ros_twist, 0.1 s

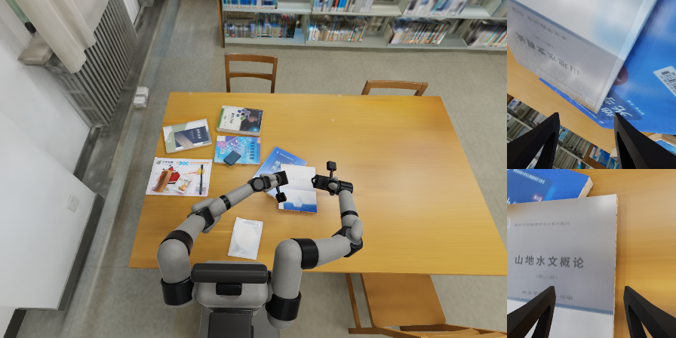R 550 -386 84, 58 29 -76, 1 -94 -34, 56. L 554 -200 93, 51 -38 -77, -6 88 -47, 46. Camera -117 -45 1287, 52 -1 -85, 2 -100 2

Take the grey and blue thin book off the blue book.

right_twist: {linear: {x: 0.000, y: 0.000, z: 0.000}, angular: {x: 0.00, y: 0.00, z: 0.00}}
right_gripper: {position: 0.056}
left_twist: {linear: {x: -0.002, y: -0.001, z: 0.004}, angular: {x: 0.00, y: 0.00, z: 0.00}}
left_gripper: {position: 0.046}
